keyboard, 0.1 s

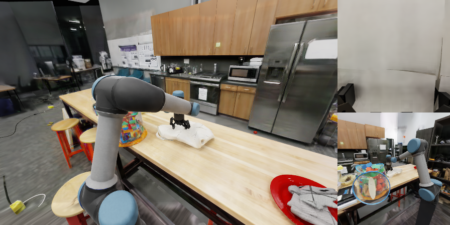R 46 562 857, 0 100 0, 88 0 -48, 85. Camera 588, -3 43 90, 100 6 0

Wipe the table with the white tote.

> d4 s5 x1
